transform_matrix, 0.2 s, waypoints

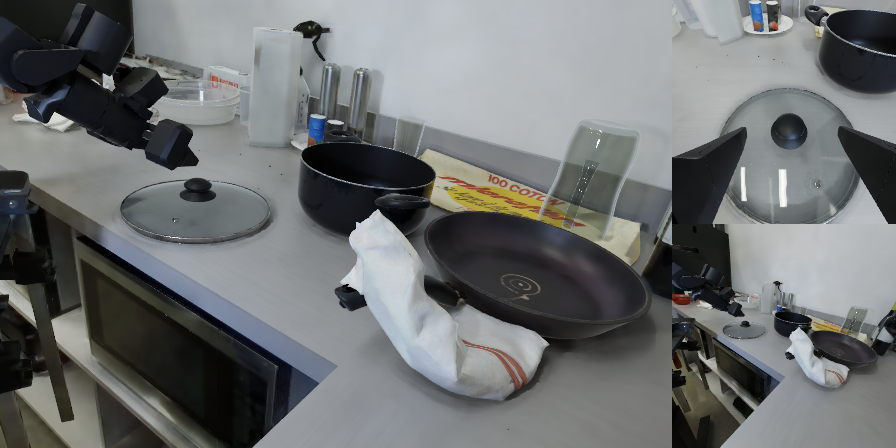R 316 188 115, 71 42 -57, 51 -86 1, 86. Camera 241 -529 350, 42 80 -43, 90 -41 12
matrix: 0.484 0.515 0.708 0.316 0.298 -0.857 0.420 0.188 0.823 0.007 -0.568 0.115; gripper: 0.086

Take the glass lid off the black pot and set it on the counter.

matrix: 0.483 0.512 0.710 0.309 0.296 -0.859 0.418 0.185 0.824 0.009 -0.566 0.124
